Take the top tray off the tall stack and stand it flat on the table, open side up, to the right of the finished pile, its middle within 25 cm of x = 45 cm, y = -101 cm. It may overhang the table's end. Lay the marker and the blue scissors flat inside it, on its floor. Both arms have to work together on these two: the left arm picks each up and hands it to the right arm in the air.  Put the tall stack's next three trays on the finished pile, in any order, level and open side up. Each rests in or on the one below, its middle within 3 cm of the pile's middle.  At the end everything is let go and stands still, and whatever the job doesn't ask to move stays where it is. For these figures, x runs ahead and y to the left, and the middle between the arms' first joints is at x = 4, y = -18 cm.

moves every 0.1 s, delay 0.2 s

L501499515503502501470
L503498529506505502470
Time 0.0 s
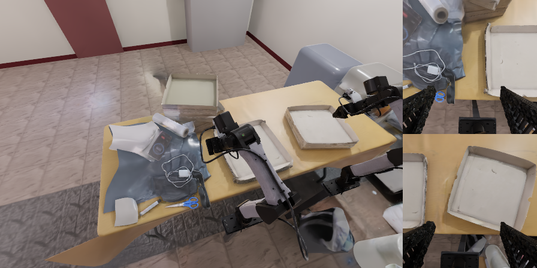C551 R692661416487589543595500530094 L522658363483587547595502530094

L504498542509507502484
L503498550511507502500
L503497552513506501500
L504495554514507501500
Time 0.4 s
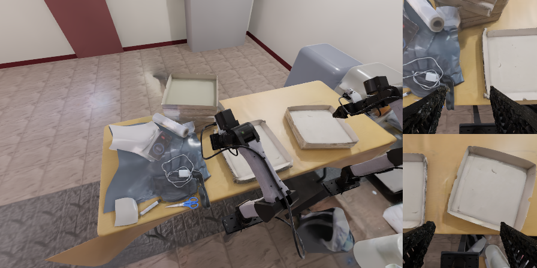C551 R692661416487589543595500530094 L523658371484584552597503524065

L505493554515507501500
L506492555515508500500
L507492556515508500500
L508492556515509499500
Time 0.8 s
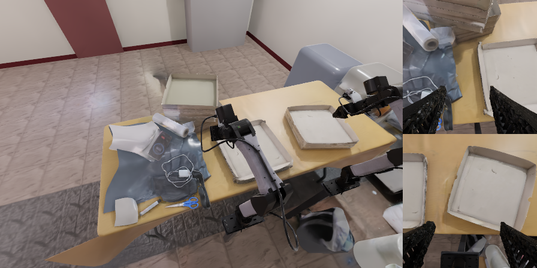C551 R692661416487589543595500530094 L523658385486578561598503518065

L509491556516509499500
L509489556517509499500
L510488556517509499500
L510488556516510499500
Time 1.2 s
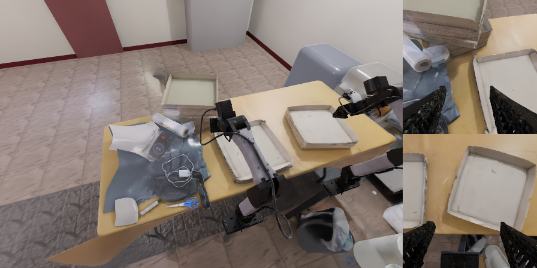C551 R692661416487589543595500530094 L524659400490571570599502512065

L510489556516510498500
L509486556516510498500
L507480557517509499500
L507476557517509499500
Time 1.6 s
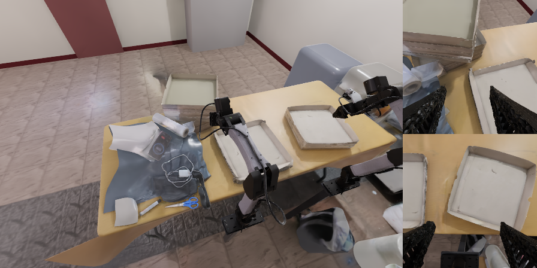C551 R692661416487589543595500530094 L525662414496565576600500505065

L505477556516508499500
L504481554514507499500
L504483539511506499500
L504485535509505499500
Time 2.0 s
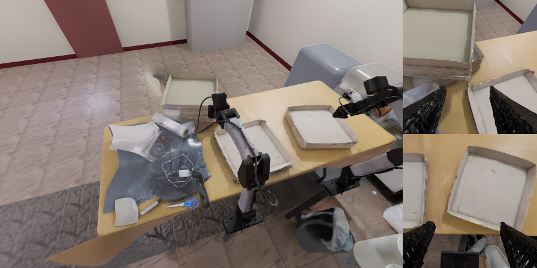C551 R692661416487589543595500530094 L524661429501557582600500499065

L503485532508504499500
L502485534508504499500
L505490526506504499500
L505493522505503499500
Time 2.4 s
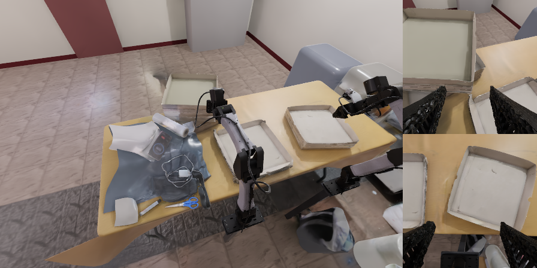C551 R692661416487589543595500530094 L522660438502554584600500498065

L505492520505503499500
L505491521505503499500
L504492519504503498500
L505495517503503498500
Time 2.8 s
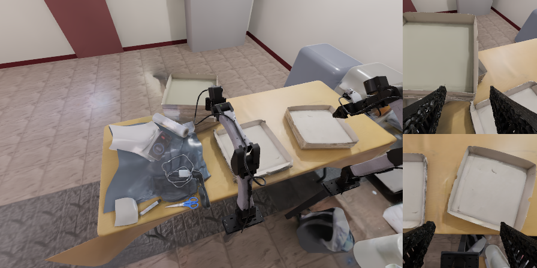C551 R692661416487589543595500530094 L521660443502553585600501498065

L506496515502503498500
L506498513502503498500
L506499513501503498500
L507500510501503498500
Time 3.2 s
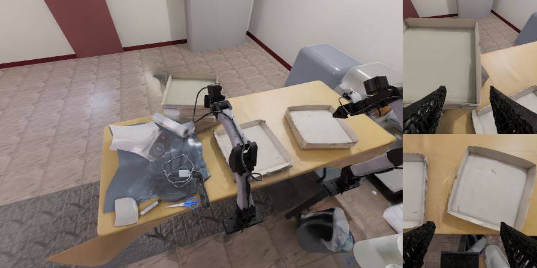C551 R692661416487589543595500530094 L520659447501551586600501497065

L508499508501503498500
L509499505501503497500
L509499505501503498500
L509498505501503498500
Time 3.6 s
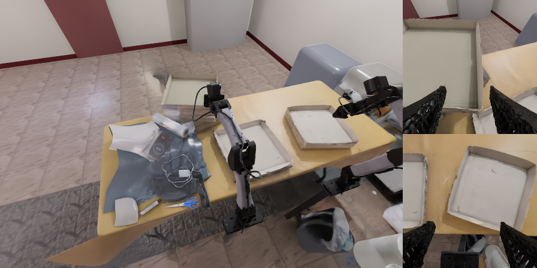C551 R692661416487589543595500530094 L520660448502551586600501497065

L509499505501503498500
L508499505501503498500
L505500503
L502499502
hold
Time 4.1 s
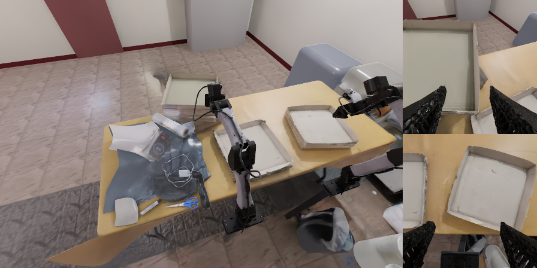C551 R692661416487589543595500530094 L522660449505550586600500495065

hold
hold
hold
hold
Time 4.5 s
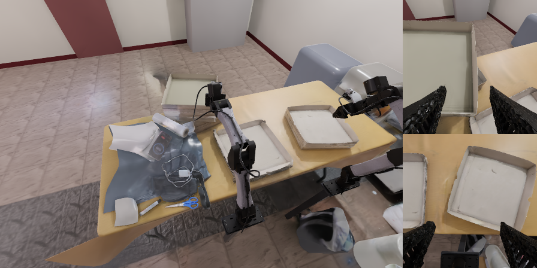C551 R692661416487589543595500530094 L522659449505550587600499494065

L502505508499499500461
L505510516499499500461
L508515522498499500480
L508519522497499500500
L504515516497498501500
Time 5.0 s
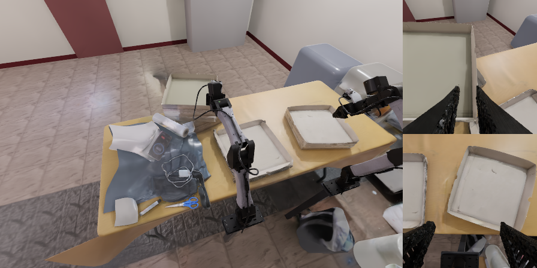C551 R692661416487589543595500530094 L524661453507549587600499493026

L499512510498497501500
L496510507499497501500
L496508507499497502500
L496508508500497502500
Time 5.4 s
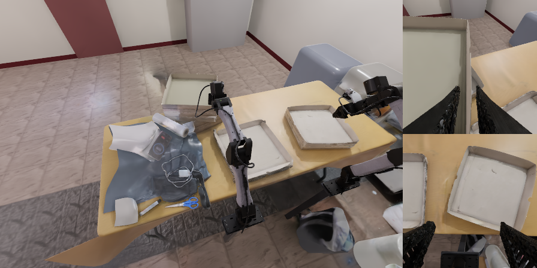C551 R692661416487589543595500530094 L526665458508551586600497492026

L497509508500497502500
L497507505500497502500
L497508504500497502500
L496510504500497502500
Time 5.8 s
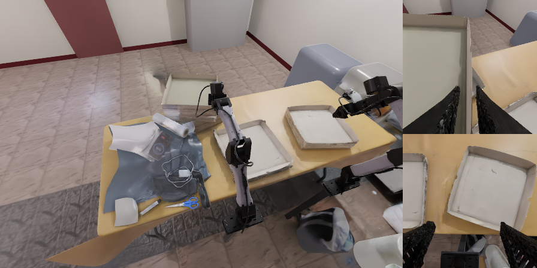C551 R692661416487589543595500530094 L527667459508552585600498492026

L495512504500497502500
L495510503
L496504503501498502500
L496500503502498502500
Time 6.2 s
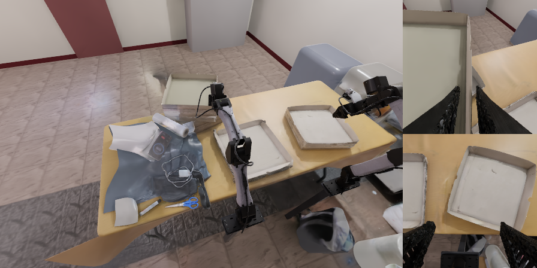C551 R692661416487589543595500530094 L527670460507553584600497493026

L496498503502498502500
L496498503502498502500
L496499503502498502500
L496499502502498502500
L497501501
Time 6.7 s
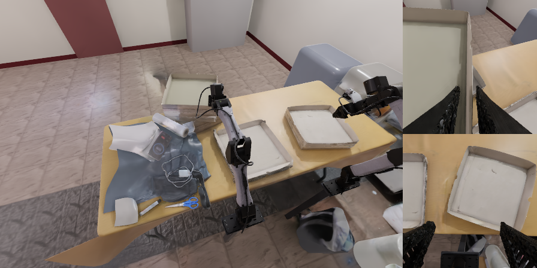C551 R692661416487589543595500530094 L526670460507552585600498493026

hold
L500499497
L501499496
L501498496
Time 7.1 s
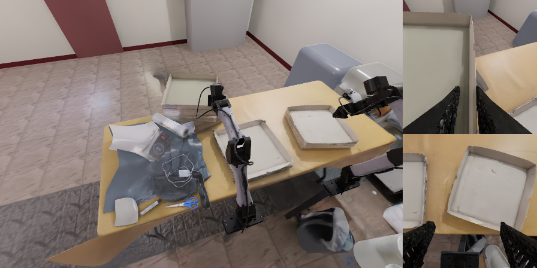C551 R692661416487589543595500530094 L525671462505551586600499495026

L501498496
L501498496
L501498496
L501498496
L501498496
L501498497
L501498498
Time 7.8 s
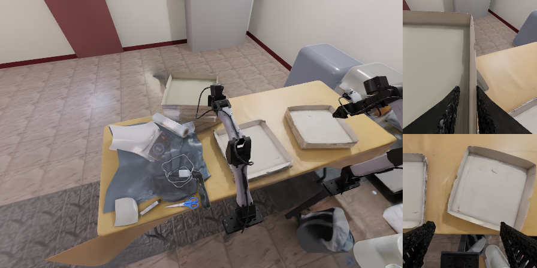C551 R692661416487589543595500530094 L525671461505551586600499495026

L500497499
L500497500
L500497500
L500497500
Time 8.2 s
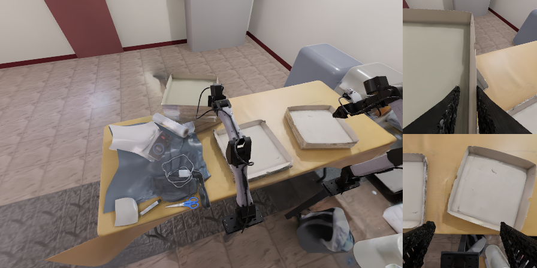C551 R692661416487589543595500530094 L526671461505552585600499495026

L500497500
L500497501
R495499503501500500460 L500497501501500500474
R489498506502499501460 L500497501501500500474
R486497509503499501477 L500497501501500500490
R484496512504500502500 L499498501
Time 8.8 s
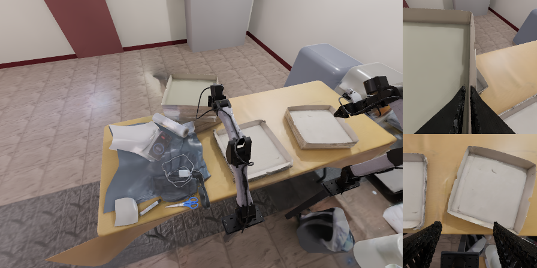C551 R691661416486589543595500531055 L526671460505552585600499495003

R484495514505501502500 L501485496503500500500
R485493515506501501500 L504473490505501501500
R485493515506501501500 L510465482506503501498
R485492516506501501500 L516459477507506501498
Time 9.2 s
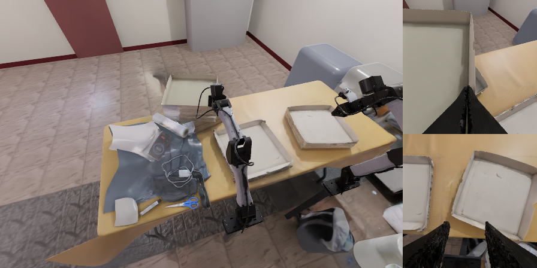C551 R685661418483588544594501534053 L526670459505553585600499495003

R485491516506502502500 L524462474508511501498
R485490517506502502500 L531469474507515501498
R485489517507502502500 L536481475506518502498
R484488517508502502500 L539487479506519502498
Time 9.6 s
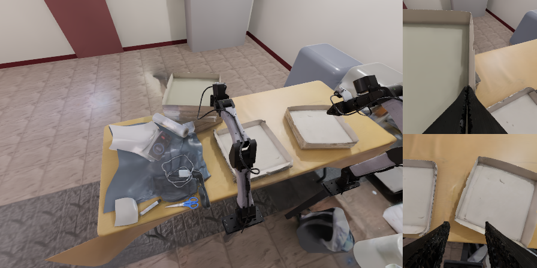C551 R680661421482587546593501536053 L531662449510552585600497491003

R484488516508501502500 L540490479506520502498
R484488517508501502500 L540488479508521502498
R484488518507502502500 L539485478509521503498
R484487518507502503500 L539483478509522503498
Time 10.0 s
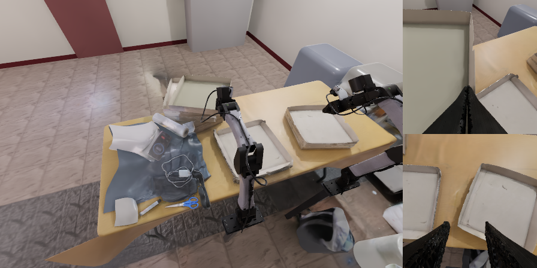C551 R675660423480585549593500537053 L542664440523555581597494476003

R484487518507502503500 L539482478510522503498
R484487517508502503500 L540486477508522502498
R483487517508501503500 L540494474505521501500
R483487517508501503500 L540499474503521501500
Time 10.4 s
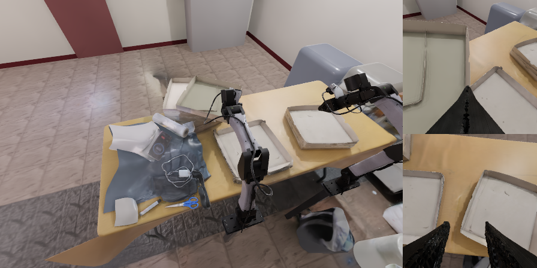C551 R670659427478583551592501538053 L552660431536551578591497459000

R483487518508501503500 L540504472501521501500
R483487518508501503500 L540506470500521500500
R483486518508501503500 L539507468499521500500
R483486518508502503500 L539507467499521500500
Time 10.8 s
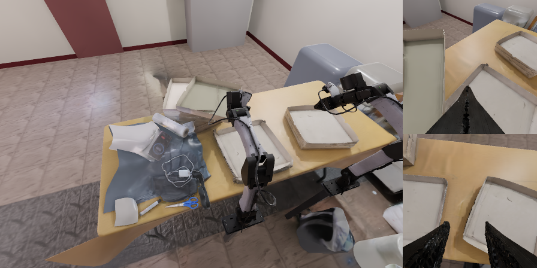C551 R665658430476581554592501540053 L563658424548550572583499444000

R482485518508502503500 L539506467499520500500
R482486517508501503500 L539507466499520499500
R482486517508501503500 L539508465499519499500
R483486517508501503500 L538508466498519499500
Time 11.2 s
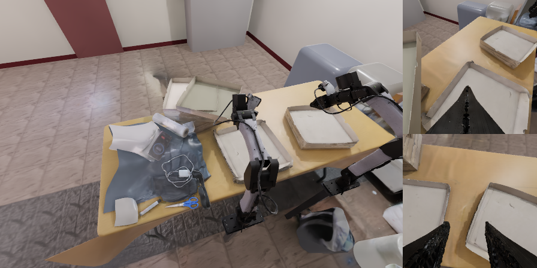C551 R659657433474578557591500541053 L574658414559551563573500431000

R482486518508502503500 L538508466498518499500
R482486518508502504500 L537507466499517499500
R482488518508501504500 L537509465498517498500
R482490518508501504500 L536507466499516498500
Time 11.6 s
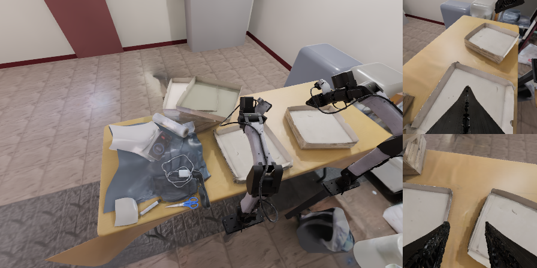C551 R654656436472576559591500542053 L585659405568551553562500421000

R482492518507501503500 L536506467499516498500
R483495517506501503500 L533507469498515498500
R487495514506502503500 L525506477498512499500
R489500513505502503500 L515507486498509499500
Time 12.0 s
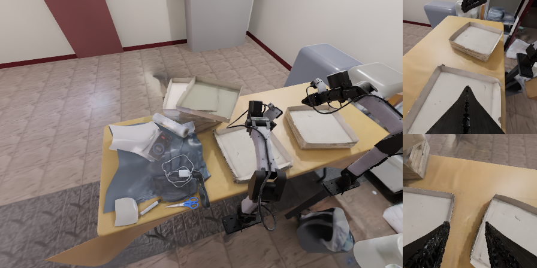C551 R649657439470574561590500544053 L595660395574551543550500414000

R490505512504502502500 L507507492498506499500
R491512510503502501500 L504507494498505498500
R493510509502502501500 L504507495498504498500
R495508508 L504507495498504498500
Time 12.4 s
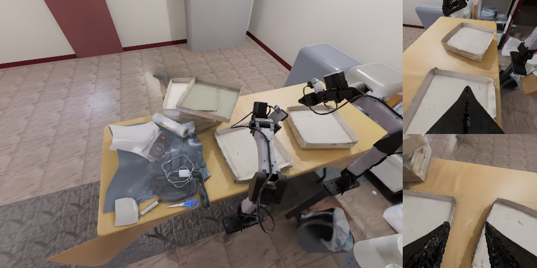C551 R647659441470572562590500544053 L598660393576551541547501412000

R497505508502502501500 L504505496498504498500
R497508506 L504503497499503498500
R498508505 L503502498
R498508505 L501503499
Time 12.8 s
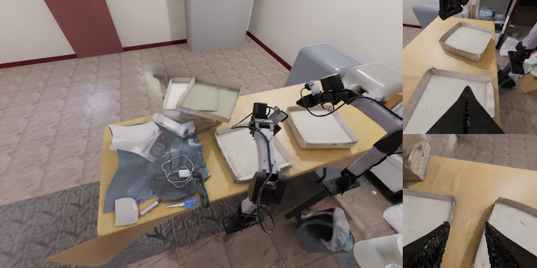C551 R646662441470573562590500544053 L599660391577551538545499411000

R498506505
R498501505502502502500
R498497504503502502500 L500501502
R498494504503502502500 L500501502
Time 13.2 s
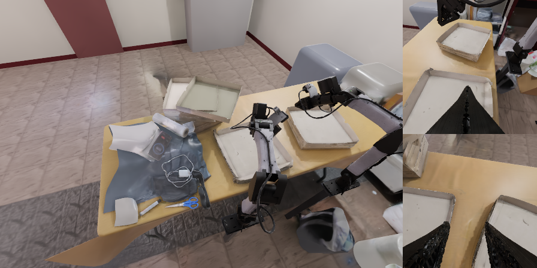C551 R646666442471574560590500544053 L599661391578550537544498410000

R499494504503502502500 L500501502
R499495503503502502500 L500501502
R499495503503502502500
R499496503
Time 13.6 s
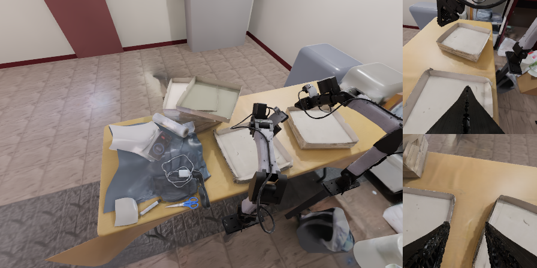C551 R646666442470574561590500544053 L599661391578550537544498410000

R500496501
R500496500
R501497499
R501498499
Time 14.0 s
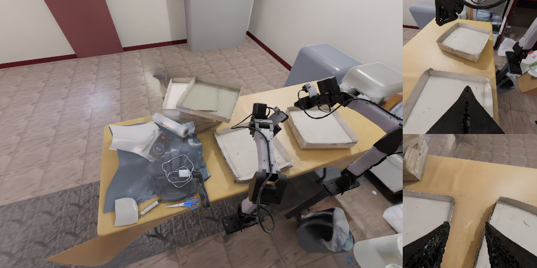C551 R645666443470572563591500542052 L599661391578550537544498410000

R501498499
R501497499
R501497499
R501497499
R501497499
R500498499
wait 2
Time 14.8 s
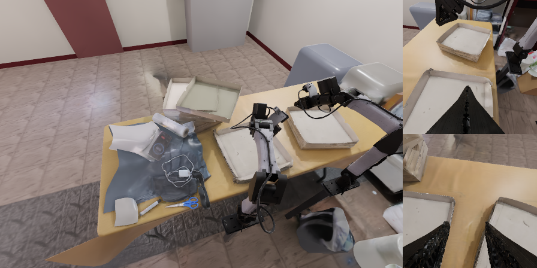C551 R646665443470572563591500542052 L599661391578550537544498410000

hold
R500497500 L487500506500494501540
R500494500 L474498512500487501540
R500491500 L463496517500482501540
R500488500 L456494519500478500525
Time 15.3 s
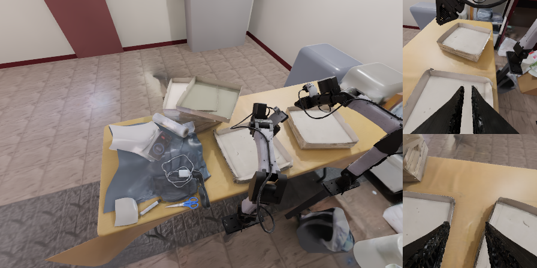C551 R646665443470572563591500542052 L598661392577550539546499411039

R500488499500500500500 L454490518501477500518
R501492499 L456488517501478500506
R501495499499500499500 L456485516502478500500
R501494499 L456484517503478500500
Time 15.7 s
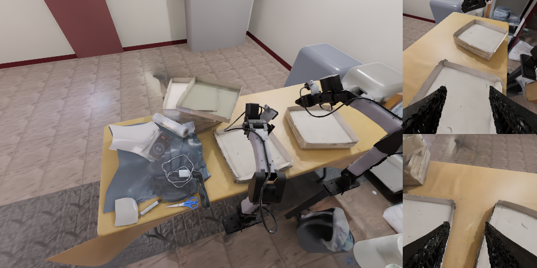C551 R645661443469569565591501542052 L586663399567553552563497422064

R501493499 L456484518504479500500
R501492500 L456484519504480500500
R500494500499500498500 L455485521504481500500
R500497500 L456486523504481500500
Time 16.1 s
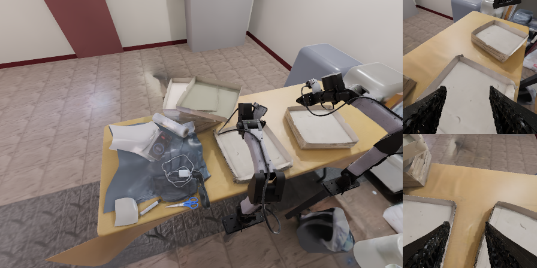C551 R645657443468568566591501542052 L574662405556553564577496436064

R500500501498500498500 L456488527504482500500
R499499501498499498500 L457490529504483501500
R499502502497499498500 L467489522504487501500
R499502502497499498500 L469488520504488501500
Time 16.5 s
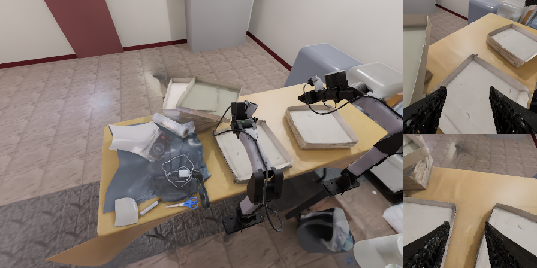C551 R646653442468567567591501542052 L562663411545553572586496449064

R499504502497500497500 L471486519505489501500
R498506502496500497500 L470485520505489501500
R498508503496500497500 L476487515504491501500
R498509504496499497500 L478487513504492501500
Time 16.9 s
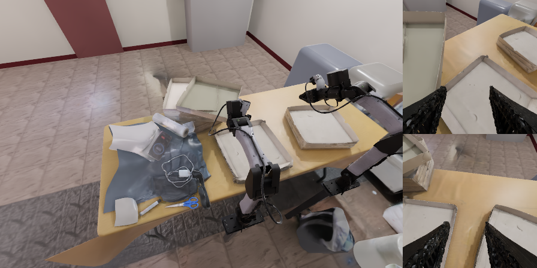C551 R646650442468566568591501542052 L555664416538554575590497456064

R497510504496499497500 L480486512504493501500
R497510504496499497500 L479486512504493501500
R497510504496500497500 L479487512504493500500
R497510504496500497500 L481488510504493500500
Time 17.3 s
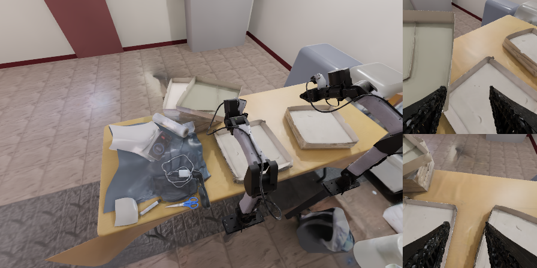C551 R646649442467565568591501542052 L552664419535554577592497460064

R497511504496500497500 L481487510504493501500
R497511505496499497500 L481486510504494501500
R497511504496499497500 L482486510504494501500
R497511504496499497500 L484486508504495501500
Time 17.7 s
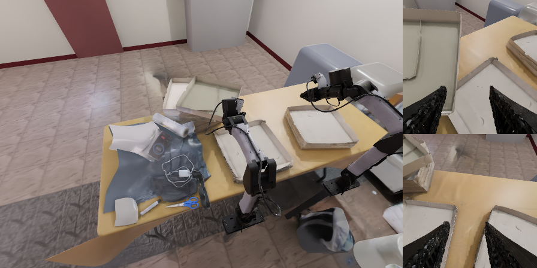C551 R646649442468565569591501542052 L550665421533554578593497463064

R497511504496499497500 L487487506504495501500
R497512505496499497500 L489486505504496501500
R497511504496500497500 L489486505504496501500
R499508501497500498500 L489486504504496501500
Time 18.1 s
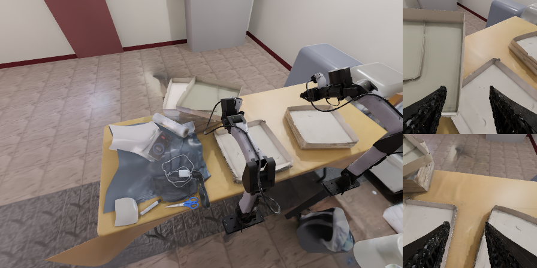C551 R646649442468566568591501542052 L548665422532554578593497465064

R500503500 L489486504504497501500
L491488504504497501500
R500498500 L494492503503498500500
R500498500 L498497501
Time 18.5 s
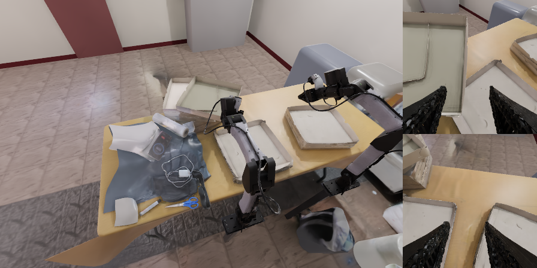C551 R645652443469569566591500542052 L546662422529552580594498467064

R500498500
R500498500
hold
hold
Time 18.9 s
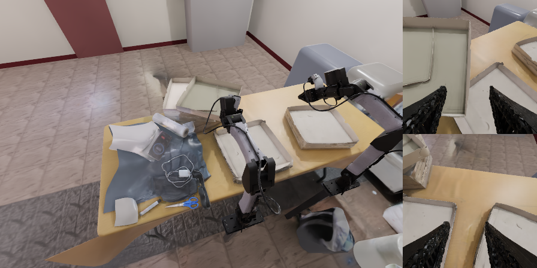C551 R645652443469569566591500542052 L545661423529551581595499468064

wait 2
L501505506494501502462
L501509512489501504462
L502515516486501505480
L504526510483502505500
L508530501484503504500
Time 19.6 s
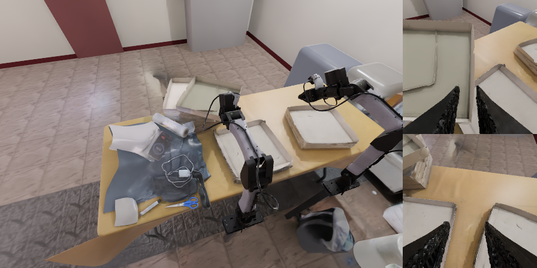C551 R645652443469569566591500542052 L543659428526553581595500469026

L510528498487503503500
L510524496490503502500
L510519498493503502500
L511518499495503502500
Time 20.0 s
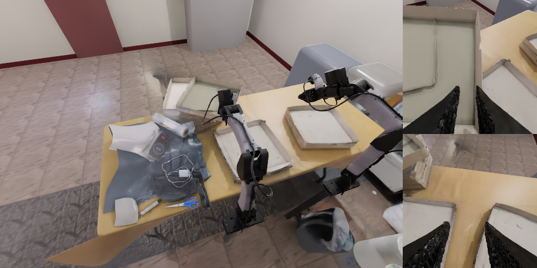C551 R645652443469569566591500542052 L543665430525562575595499470026

L511516500495503502500
L511518499496503501500
L510520499496503501500
L509520498496503501500
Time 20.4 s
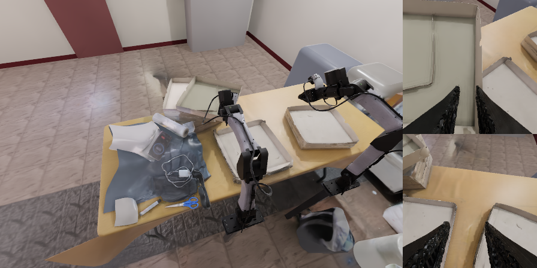C551 R645652443469569566591500542052 L543666431524563574595499470026

L509517498496503501500
L509513499497503501500
L509513499497503501500
L509513498497503501500
